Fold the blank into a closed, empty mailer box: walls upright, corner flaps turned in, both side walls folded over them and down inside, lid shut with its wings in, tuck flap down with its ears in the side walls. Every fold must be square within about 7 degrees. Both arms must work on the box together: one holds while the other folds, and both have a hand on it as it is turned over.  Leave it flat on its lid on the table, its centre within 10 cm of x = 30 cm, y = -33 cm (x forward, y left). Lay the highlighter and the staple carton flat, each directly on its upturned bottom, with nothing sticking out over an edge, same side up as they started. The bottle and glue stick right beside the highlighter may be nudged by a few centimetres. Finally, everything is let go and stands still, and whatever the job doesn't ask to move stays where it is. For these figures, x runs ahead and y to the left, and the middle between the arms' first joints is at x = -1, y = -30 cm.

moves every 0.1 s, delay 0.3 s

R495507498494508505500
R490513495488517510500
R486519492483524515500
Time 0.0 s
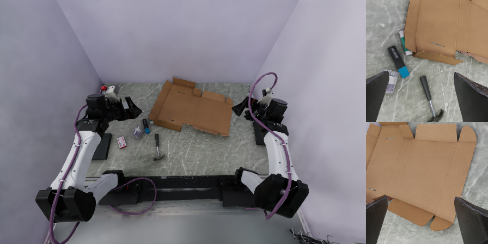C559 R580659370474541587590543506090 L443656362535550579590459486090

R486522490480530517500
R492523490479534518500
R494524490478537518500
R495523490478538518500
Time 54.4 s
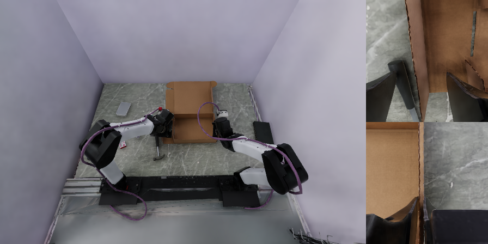C559 R556704363498564577600498504008 L474707355498589546600503497070

L506482507506499496500
L506482506506500497500
L506483506505500497500
L505487505504500498500
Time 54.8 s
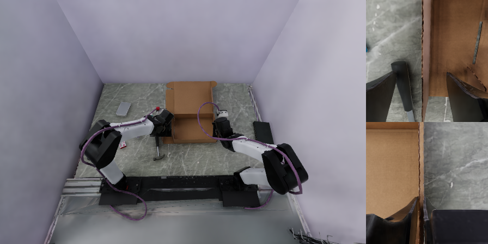C559 R556704363498564577600498504008 L474707356495588548600503505070

L503493504
L502497504
L503497503
L503498503
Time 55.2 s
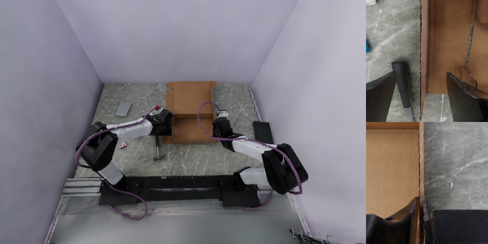C559 R556704363498564577600498504008 L474703356497586551600501505070

L502499502
hold
hold
hold
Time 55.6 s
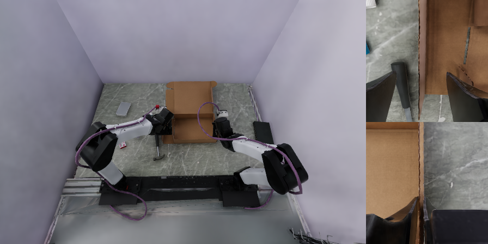C559 R556704363498564577600498504008 L475702357497585552600500505070

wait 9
L500501499500500500460
L500501500500500500460
L500501500500500500460
L499501500500500501468
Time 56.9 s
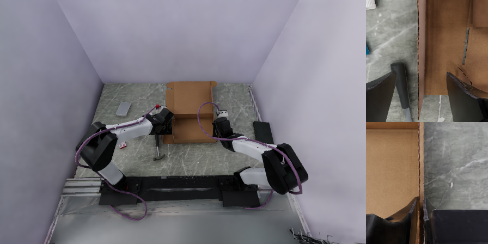C559 R556704363498564577600498504008 L475702357498585553600500505065

L499500500500500501472
L499500500500500501487
hold
hold
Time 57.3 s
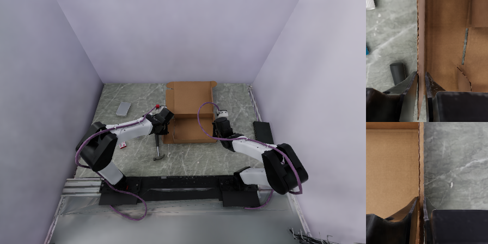C559 R556704363498564577600498504008 L475702357498585553600500505007

L502490500
L504480501
L509472501
L514468501
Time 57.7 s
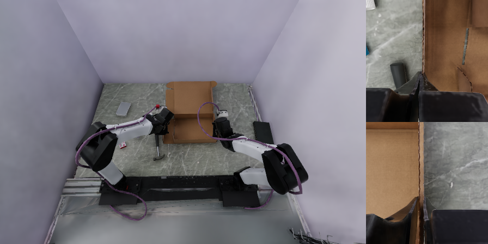C559 R556704363498564577600498504008 L475702357498585553600500505001

L519470500
L522474500
L523481500
L521488500
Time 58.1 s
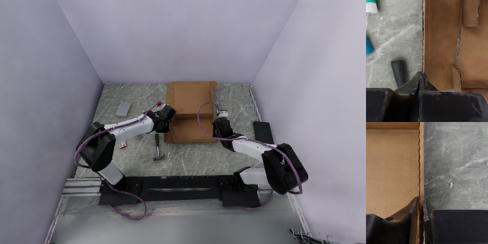C559 R556704363499564577600498503008 L479694358497585553600501504001

L517492500
L510495500
L507496500
L506498500
